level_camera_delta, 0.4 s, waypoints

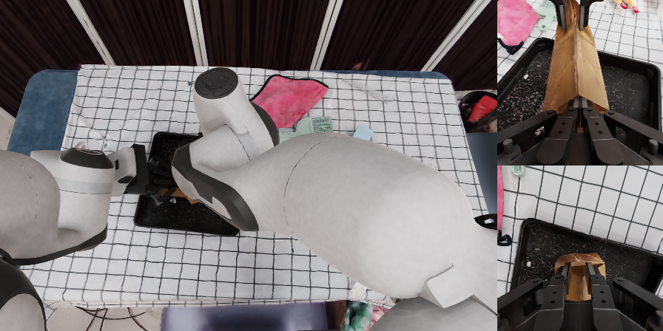R -43 728 306, 2 100 1, 18 1 -98, 19. L -170 765 265, 72 67 16, 23 -1 -97, 1. Camera 853, 1 93 38, 100 -1 0

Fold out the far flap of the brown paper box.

R518496492499498501499 L500494500500500500515
